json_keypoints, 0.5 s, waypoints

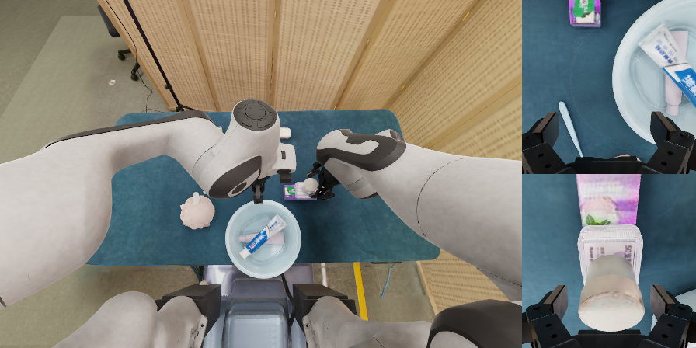R 439 -206 104, 0 42 -91, -100 0 0, 72. L 401 -13 221, 1 0 -100, -100 -1 -1, 80. Camera 189 -21 803, 39 0 -92, 0 -100 0
{"right": {"points": [439.5, -256.7, 213.0, 484.9, -206.2, 103.9, 392.9, -206.3, 104.3]}, "left": {"points": [400.3, -13.1, 341.3, 351.2, -13.9, 221.0, 450.9, -12.7, 221.6]}}

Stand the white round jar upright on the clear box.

{"right": {"points": [438.8, -265.3, 231.0, 484.8, -214.8, 122.0, 392.4, -215.0, 122.1]}, "left": {"points": [400.4, -13.1, 341.3, 351.1, -13.9, 221.0, 450.9, -12.7, 221.5]}}
